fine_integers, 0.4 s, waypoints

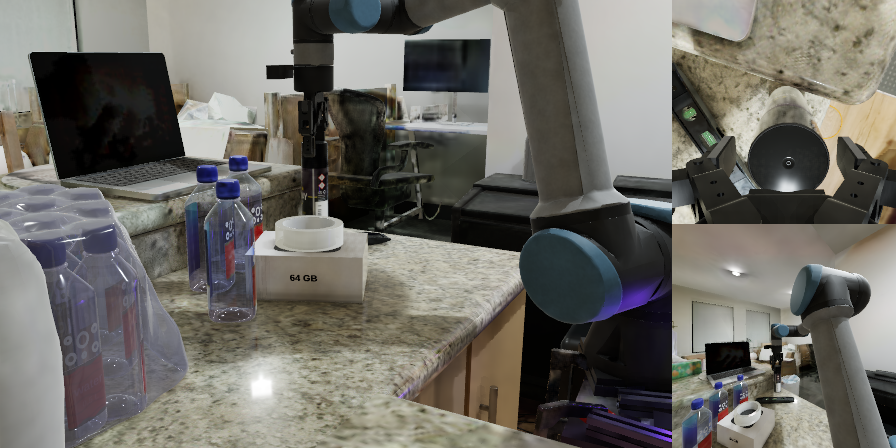R 535 -327 162, 0 0 -100, -2 -100 0, 71. Camera 246 921 325, 19 -95 -24, -98 -19 0
53539,-32701,16226,31369,-335,8,7104

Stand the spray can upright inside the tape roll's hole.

53463,-32843,14859,31373,-328,-1,7100
